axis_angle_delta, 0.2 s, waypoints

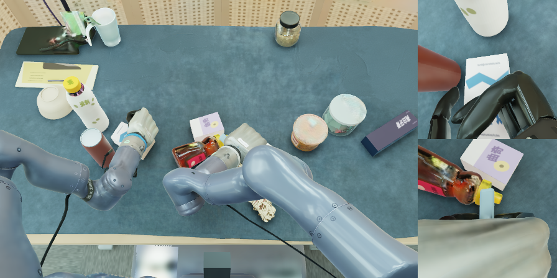R 404 -24 47, 31 41 -86, 78 -62 -1, 20, tips -12 96 114, -25 117 138, -35 75 101, -46 77 80, -64 76 77. L 424 266 29, 3 53 -85, 87 -43 -25, 80, tips 5 76 139, 15 146 146, 28 73 101, 37 82 77, 52 86 66. Camera 16 -3 872, 44 5 -90, 6 -100 -2

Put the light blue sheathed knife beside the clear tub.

right position: 0.1 -0.1 2.4; rotation: 0.06 -1.00 0.01 0.1; gripper: 0.0
left position: 0.0 0.0 0.0; gripper: 8.6; thumb: 0.0 0.0 0.0; index: 0.0 0.0 0.0; middle: 0.0 0.0 0.0
